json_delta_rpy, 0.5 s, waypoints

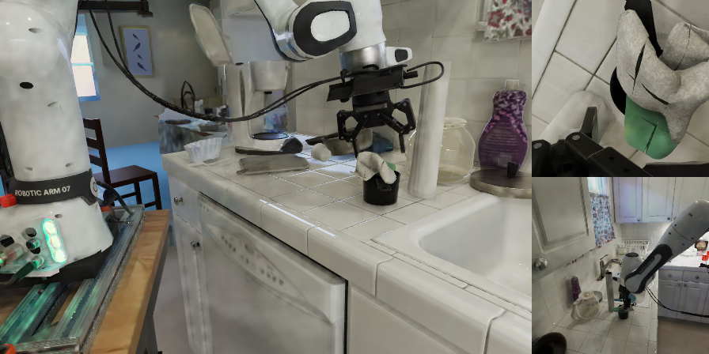R 601 65 100, 22 0 -98, -82 54 -18, 88. Camera 264 -629 282, 13 95 -28, 99 -15 -4

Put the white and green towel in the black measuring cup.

{"arm": {"position": {"x": -38.3, "y": -0.4, "z": 91.8}, "rotation": {"roll": -0.4, "pitch": 1.4, "yaw": 0.3}, "grip": 1.00}}
